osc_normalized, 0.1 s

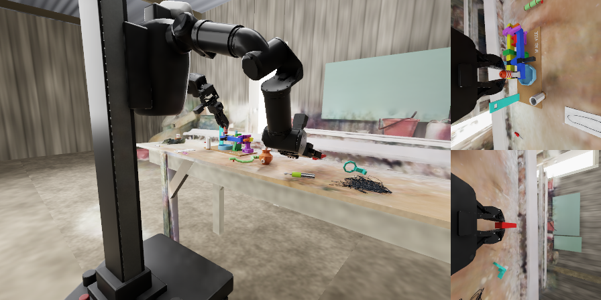R 438 -526 52, 93 -13 -33, -13 -99 2, 18. L 504 44 144, 51 -12 -85, 21 98 -1, 25. Camera -577 -840 258, 76 62 -18, 63 -77 0

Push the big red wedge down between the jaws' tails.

[0.009, -0.016, 0.015, 0.004, 0.004, -0.002, 0.93, 0.000, 0.000, 0.000, 0.000, 0.000, 0.000, 0.81]
